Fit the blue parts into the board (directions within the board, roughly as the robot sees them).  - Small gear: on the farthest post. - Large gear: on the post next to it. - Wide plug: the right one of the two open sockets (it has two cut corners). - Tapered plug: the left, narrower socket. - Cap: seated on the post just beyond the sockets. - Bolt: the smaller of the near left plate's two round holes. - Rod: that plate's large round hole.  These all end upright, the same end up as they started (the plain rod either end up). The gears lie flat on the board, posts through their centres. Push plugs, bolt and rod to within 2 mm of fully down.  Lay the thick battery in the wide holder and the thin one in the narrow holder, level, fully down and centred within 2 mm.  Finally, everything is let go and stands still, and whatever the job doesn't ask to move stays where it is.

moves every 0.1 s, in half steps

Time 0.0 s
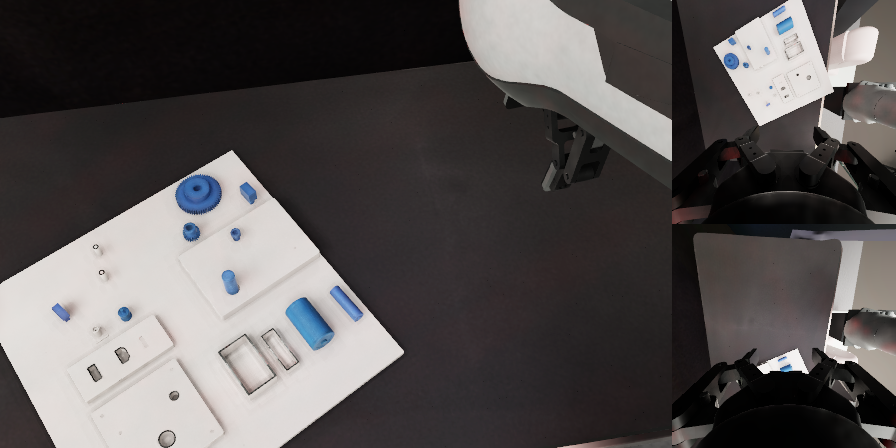C558 R543622345501600503523503403085e567540226 L420624317499600500518500402085e443540201

L499514506498484500500
L496526511496466501500
L495542517496448501500
L494558525493438503500
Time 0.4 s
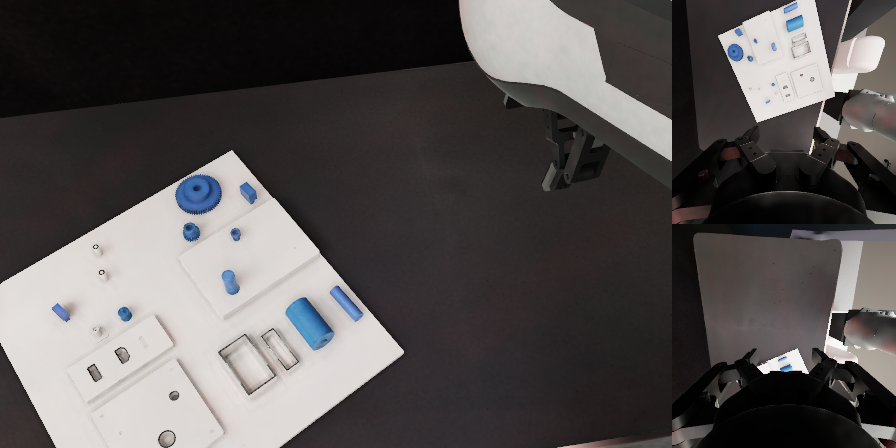C558 R543622345501600503523503403085e567540226 L419625318498600499533500406085e444539203

L497568530491432503500
L497574530490430500500
L497574530490428500500
L497572530492428501500
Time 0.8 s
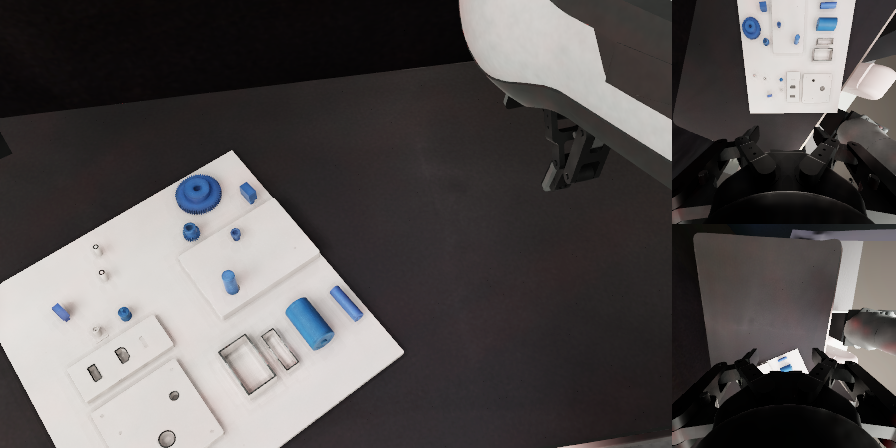C558 R543622345501600503523503403085e567540226 L418634321498600495562498422085e446536212

L496570532492428501500
L498568534492428501500
L498566534492426499500
L498564536492426499500
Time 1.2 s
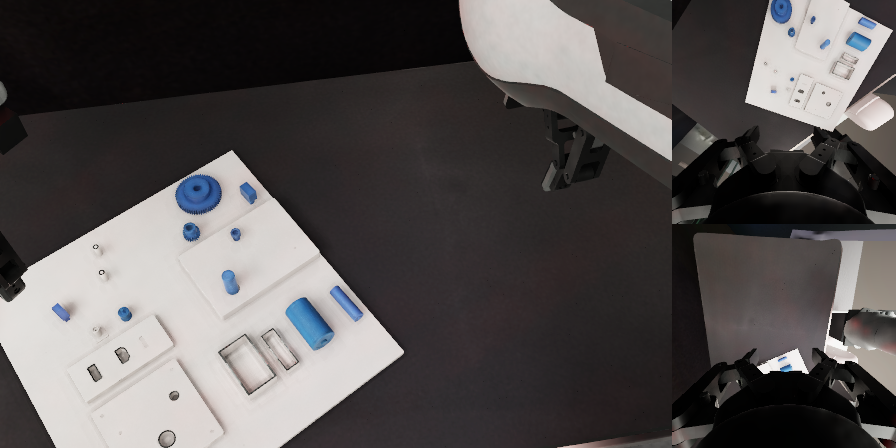C558 R543622345501600503523503403085e567540226 L417642324499600491586497449085e445533222

L497564538492426499500
L497566538492428501500
L497566538492428501500
L499568538492428499500
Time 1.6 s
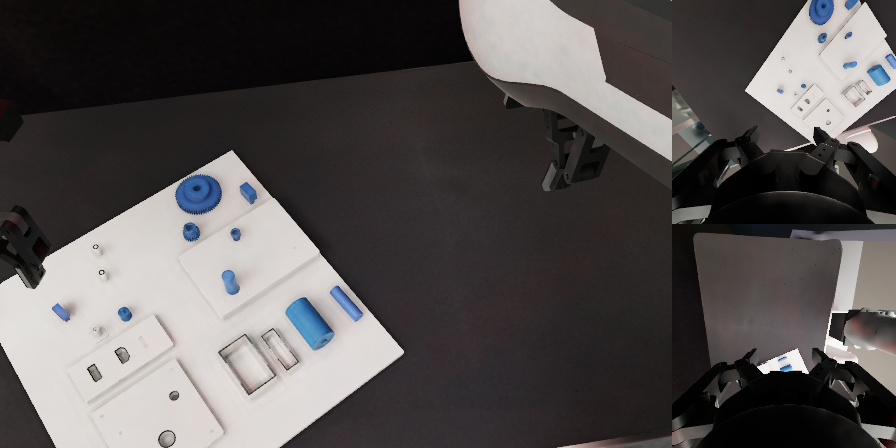C558 R543622345501600503523503403085e567540226 L416650327500599488598497482085e443532232

L499568538492426499500
L499568538492426499500
L499568538492426499500
L499568538492426499500
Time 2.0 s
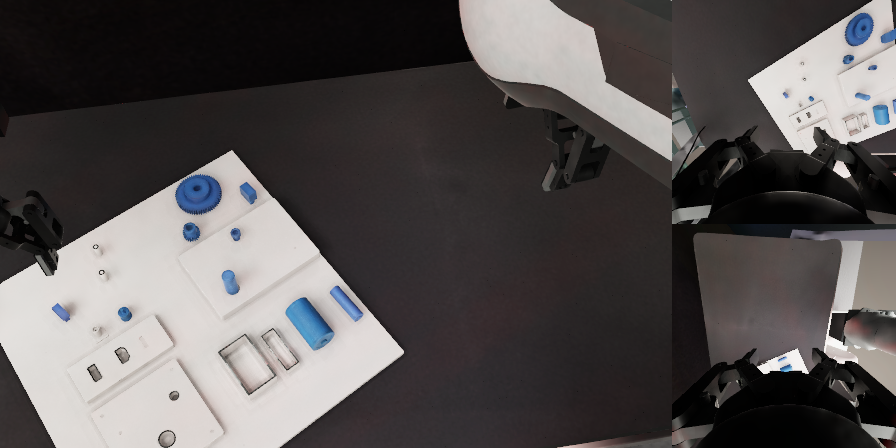C558 R543622345501600503523503403085e567540226 L415658331504599486598499518085e439532242

L499568538492426499500
L500570536492426499500
L502574535492436499500
L503578531494446497500
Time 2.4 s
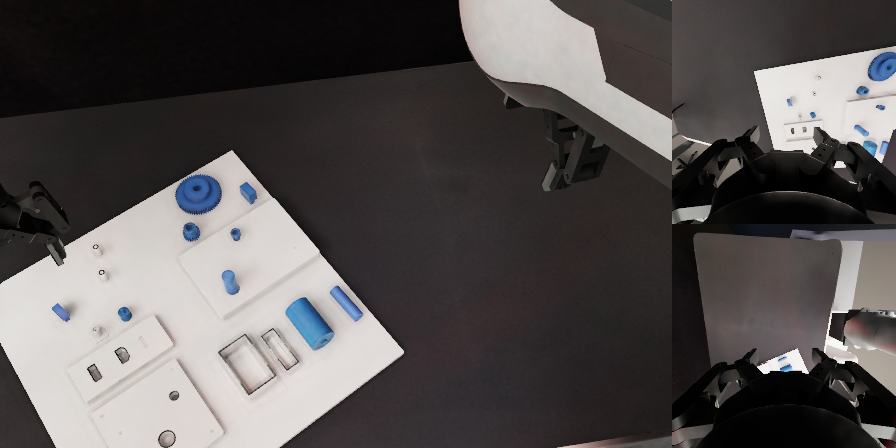C558 R543622345501600503523503403085e567540226 L414667334508599485587501549085e434533252

L504584525496466497500
L504588521499480496500
L505578515499488496500
L504568513498492498500
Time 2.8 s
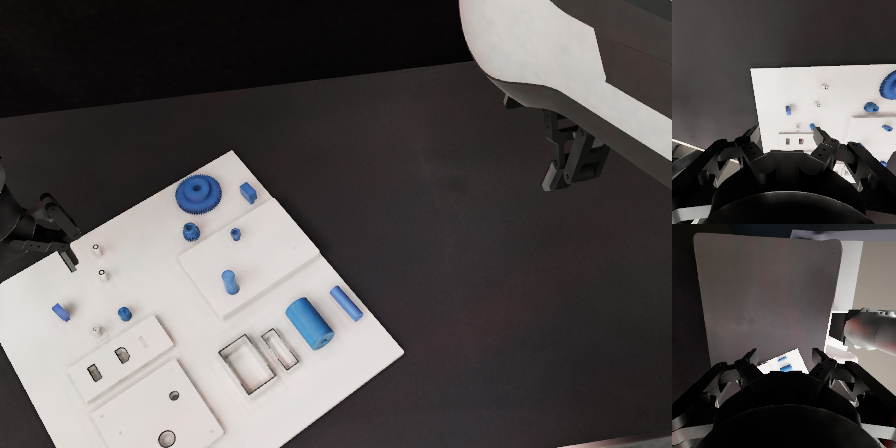C558 R543622345501600503523503403085e567540226 L414677336510598485582500558085e430535260

L504546511498494498500
L502528511
L500516510
L498512510
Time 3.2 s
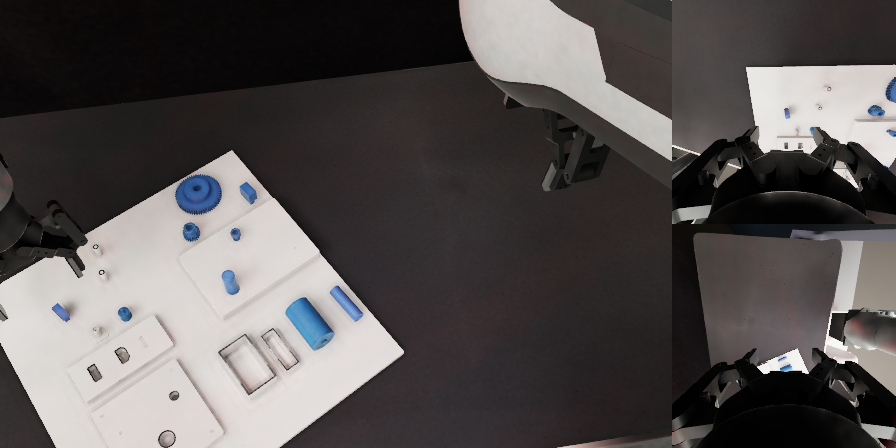C558 R543622345501600503523503403085e567540226 L414680336511598485581500558085e428537263

L499512508
L499512506
L499512504
L499510504
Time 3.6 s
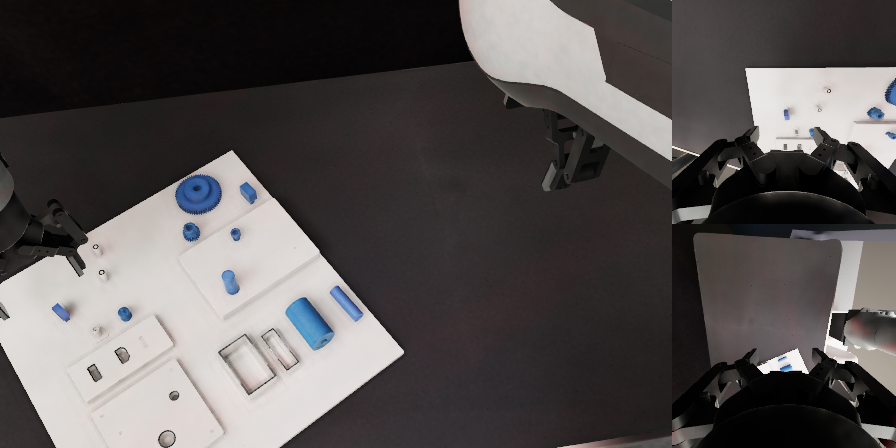C558 R543622345501600503523503403085e567540226 L414681337511598485581500559085e428537264

L500506502
hold
hold
hold
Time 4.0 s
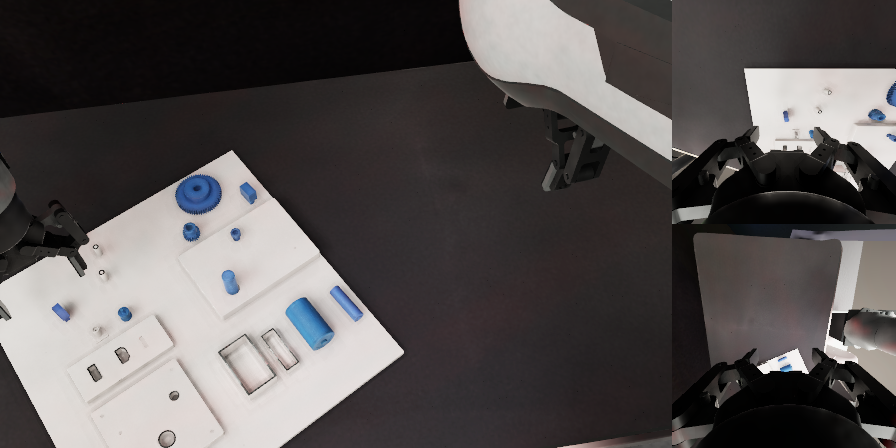C558 R543622345501600503523503403085e567540226 L414682337512598485580500560085e427537265

hold
hold
hold
L498516500500488502460
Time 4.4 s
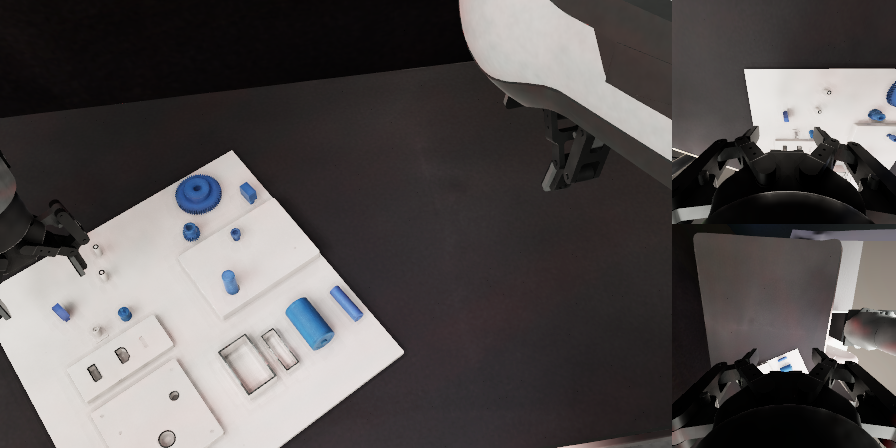C558 R543622345501600503523503403085e567540226 L414682337511598485580500560083e427537265

L498532500502478502460
L498548500502476502460
L499560496500480500460
L499556492498488500466
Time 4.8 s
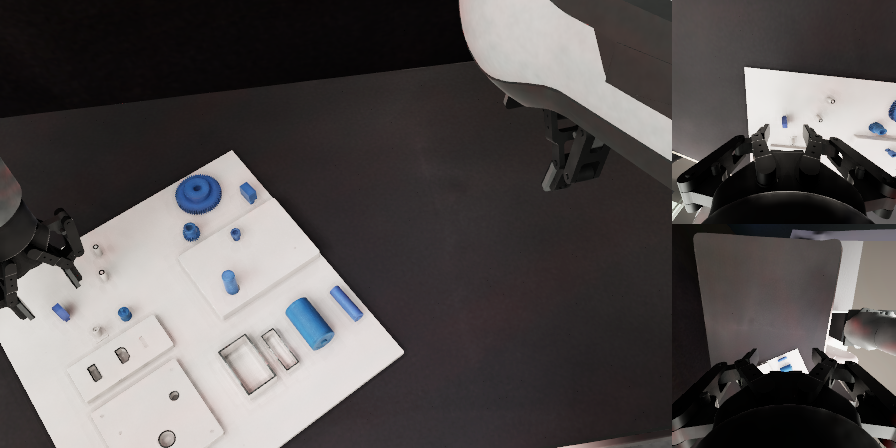C558 R543622345501600503523503403085e567540226 L414687338512599487574500568048e425539268

L497544491498492500475
L497528493500496500484
L495514495500498500494
L494506497
